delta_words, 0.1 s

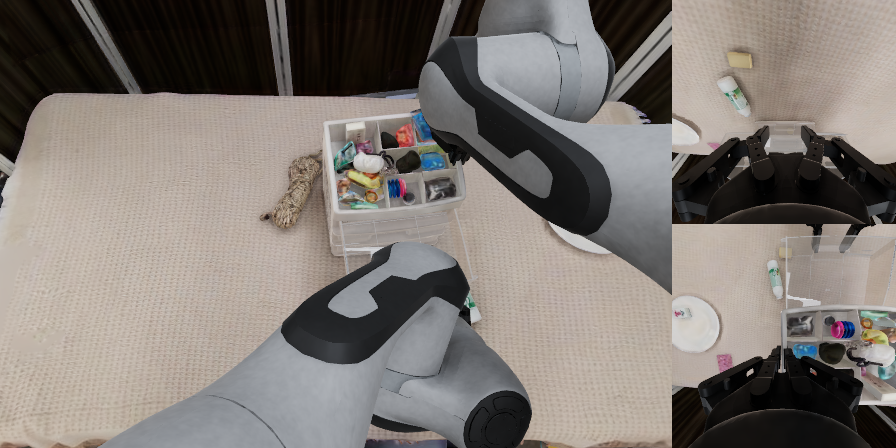R 211 631 359, 1 100 -9, -99 -1 -12, 5. L 134 720 135, -6 87 50, -99 0 -13, 52. Camera 860, 2 94 35, 100 -2 0

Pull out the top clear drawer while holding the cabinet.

R close 5 L right 1 down 1 near 3 tipaway 0 open 33
